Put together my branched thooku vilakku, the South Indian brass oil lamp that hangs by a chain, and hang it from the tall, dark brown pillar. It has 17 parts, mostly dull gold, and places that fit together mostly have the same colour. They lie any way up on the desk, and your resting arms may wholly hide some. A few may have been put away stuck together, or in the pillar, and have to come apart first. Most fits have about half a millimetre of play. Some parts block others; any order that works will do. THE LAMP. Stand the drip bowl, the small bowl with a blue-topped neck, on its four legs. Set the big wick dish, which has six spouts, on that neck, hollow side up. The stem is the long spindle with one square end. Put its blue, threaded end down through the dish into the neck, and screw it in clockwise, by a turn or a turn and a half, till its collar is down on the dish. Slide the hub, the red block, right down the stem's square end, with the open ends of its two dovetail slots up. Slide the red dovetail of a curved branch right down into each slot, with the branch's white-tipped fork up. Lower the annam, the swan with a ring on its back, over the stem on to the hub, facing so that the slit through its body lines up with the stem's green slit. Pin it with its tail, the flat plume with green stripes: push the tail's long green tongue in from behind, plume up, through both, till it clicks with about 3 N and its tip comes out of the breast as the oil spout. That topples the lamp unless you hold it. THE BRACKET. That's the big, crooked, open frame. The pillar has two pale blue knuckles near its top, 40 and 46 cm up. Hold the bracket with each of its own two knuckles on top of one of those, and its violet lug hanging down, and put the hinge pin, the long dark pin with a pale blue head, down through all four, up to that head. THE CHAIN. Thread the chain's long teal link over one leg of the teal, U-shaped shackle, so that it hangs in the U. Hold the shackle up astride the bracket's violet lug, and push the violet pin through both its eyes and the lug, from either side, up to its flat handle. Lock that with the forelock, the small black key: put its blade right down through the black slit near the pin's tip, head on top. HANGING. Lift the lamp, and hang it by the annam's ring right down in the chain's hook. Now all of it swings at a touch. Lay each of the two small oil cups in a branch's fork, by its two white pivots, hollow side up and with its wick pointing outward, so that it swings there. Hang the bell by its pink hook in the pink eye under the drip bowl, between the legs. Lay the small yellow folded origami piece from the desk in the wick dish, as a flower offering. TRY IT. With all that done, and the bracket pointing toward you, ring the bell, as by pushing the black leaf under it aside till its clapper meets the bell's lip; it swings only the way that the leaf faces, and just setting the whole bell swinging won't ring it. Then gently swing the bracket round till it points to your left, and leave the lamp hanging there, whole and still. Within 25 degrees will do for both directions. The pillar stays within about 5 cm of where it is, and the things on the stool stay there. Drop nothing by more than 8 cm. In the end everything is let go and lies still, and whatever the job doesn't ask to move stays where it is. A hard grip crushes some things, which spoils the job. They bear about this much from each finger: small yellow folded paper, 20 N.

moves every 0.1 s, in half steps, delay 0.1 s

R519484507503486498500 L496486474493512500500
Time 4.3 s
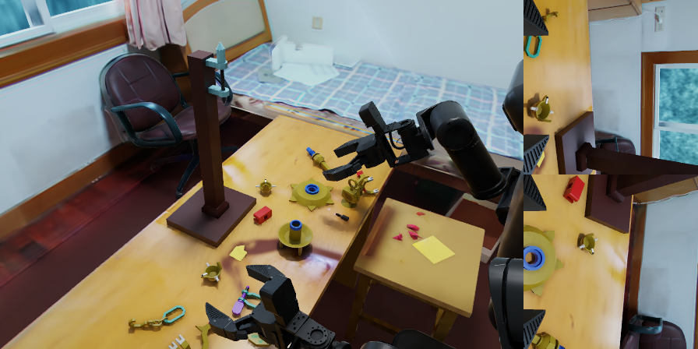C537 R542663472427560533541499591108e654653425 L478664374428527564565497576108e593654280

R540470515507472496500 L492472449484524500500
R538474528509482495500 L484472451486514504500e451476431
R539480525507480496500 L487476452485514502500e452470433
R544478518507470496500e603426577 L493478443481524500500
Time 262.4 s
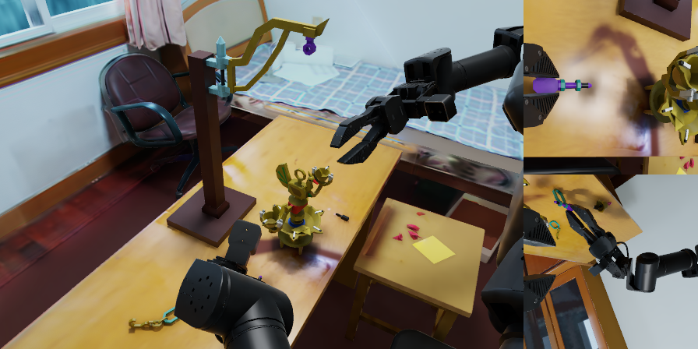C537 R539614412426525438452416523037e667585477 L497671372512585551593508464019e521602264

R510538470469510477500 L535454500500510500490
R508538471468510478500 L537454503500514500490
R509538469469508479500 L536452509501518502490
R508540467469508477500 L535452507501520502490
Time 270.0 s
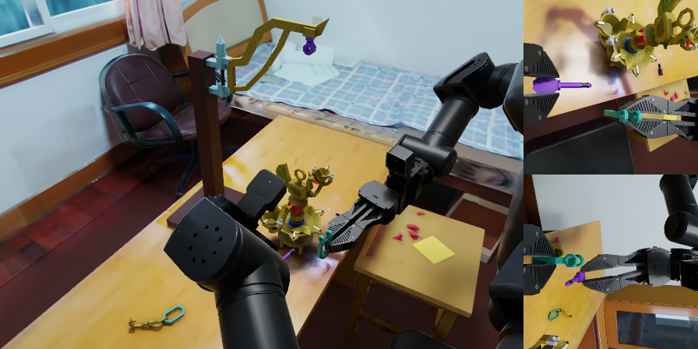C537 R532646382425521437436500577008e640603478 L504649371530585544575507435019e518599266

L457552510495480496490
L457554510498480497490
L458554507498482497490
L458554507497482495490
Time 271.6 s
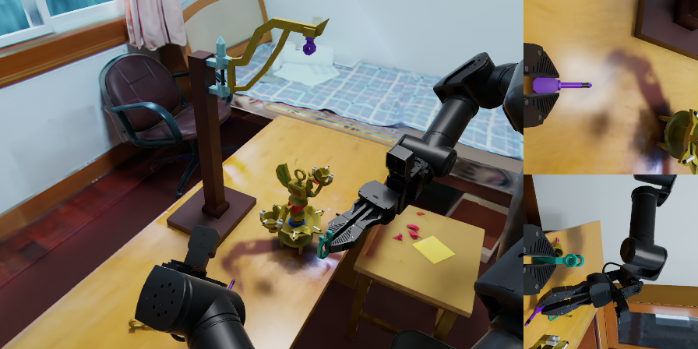C537 R532646382425521437436500577008e640603478 L479684377517586548594501465019e517615279

L501512497
L502516499
L503518498
L503518498
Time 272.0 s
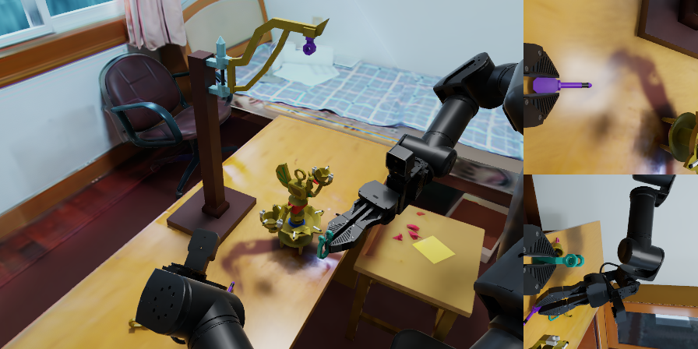C537 R532646382425521437436500577008e640603478 L479686377517586548594501466019e517615280

L502512499
L502506499
hold
hold
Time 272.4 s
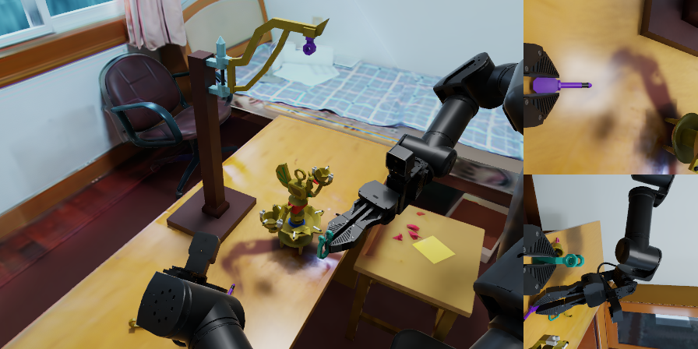C537 R532646382425521437436500577008e640603478 L479688377517586548594501466019e517616280

L502502499500500500514
L502502499500500500512
L502502499500500500510
hold
hold
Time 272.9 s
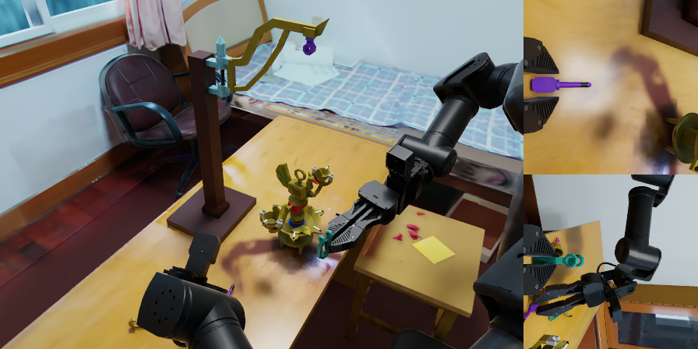C537 R532646382425521437436500577008e640603478 L479688377517586548594501466029e517615280

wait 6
L493468500498504501500
L486436497496508505500
L462444495491516512506
L451474492484524517506
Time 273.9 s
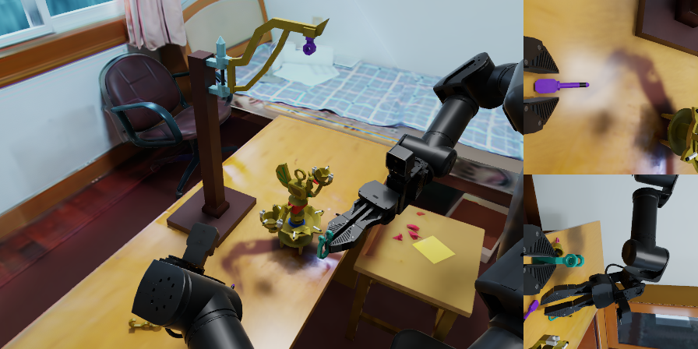C537 R532646382425521437436500577008e640603478 L475680375517589541590503457032e515613283

L448490492483524518514
L445490491484524517511
L446490488484526517516
L446490488483526518512
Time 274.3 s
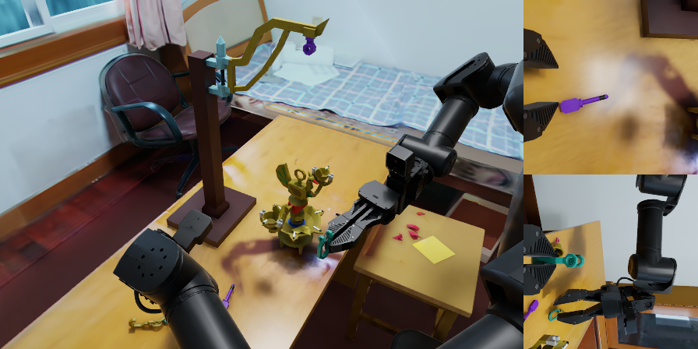C537 R532646382425521437436500577008e640603478 L466679373513595529581507441045e511610290

L450490491483522515516
L458492493487518513512
L464494491490514511508
L480496494494508506500
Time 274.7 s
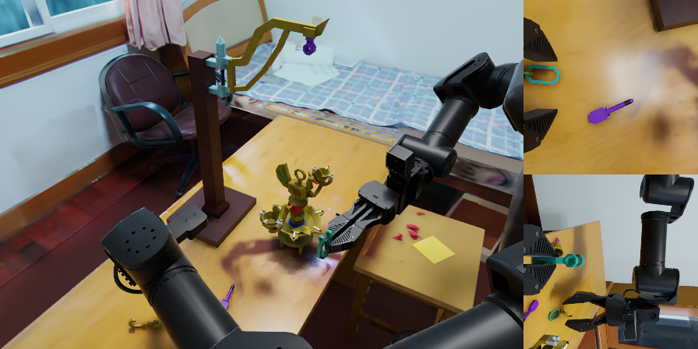C537 R532646382425521437436500577008e640603478 L457677371507598518570508429060e509607298

L484496496493506504510
L482496497493508504509
L481494500494508506507
L482496494494506506500
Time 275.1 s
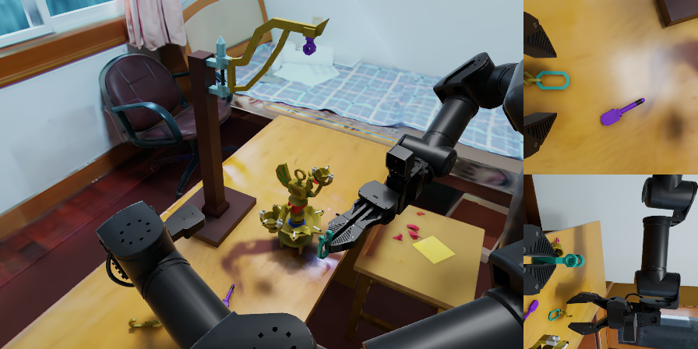C537 R532646382425521437436500577008e640603478 L454677371504599514566508425069e508606302

L486496497496508505500
L484496496496508505500
L485496498496504505500
L492498498
